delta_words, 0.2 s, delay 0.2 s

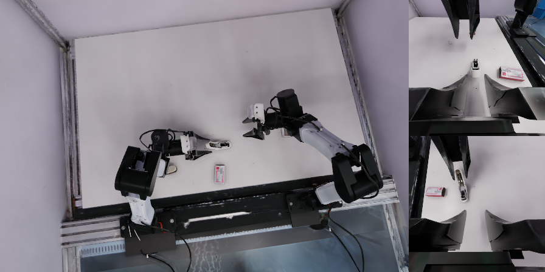R 157 1083 255, -90 44 -3, -1 5 100, 46. L 14 1115 194, 99 9 13, 14 -2 -99, 37. Camera 1163, 0 98 20, 100 0 0

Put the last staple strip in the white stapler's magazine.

R right 14 down 15 away 27 tipnear 5 cw 8 tipright 24 close 1 L right 0 tipaway 0 open 1
